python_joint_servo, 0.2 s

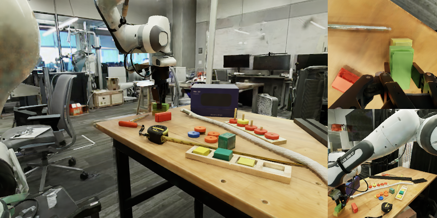R joints 42 36 -14 -90 11 131 87, 619 379 48, 7 7 -100, 88 47 9, 32. Camera 58 -288 220, 64 74 -21, 75 -66 -1
arm.servo_j([0.741, 0.632, -0.241, -1.565, 0.198, 2.278, 1.512])
arm.gripper.move(0.032)

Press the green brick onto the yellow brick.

arm.servo_j([0.736, 0.644, -0.236, -1.551, 0.201, 2.277, 1.502])
arm.gripper.move(0.000)
